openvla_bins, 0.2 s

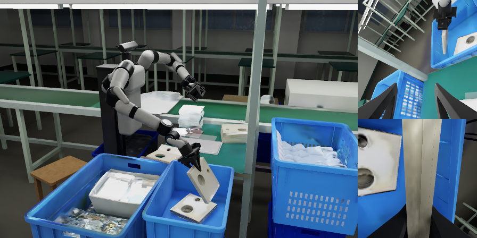R 88 236 1457, 51 86 6, 75 -41 -52, 16. L 114 -118 1804, 17 53 -83, -65 69 31, 45. Camera 812, 0 -94 -34

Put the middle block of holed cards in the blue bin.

130 137 130 128 128 128 0 128 128 128 128 128 128 129
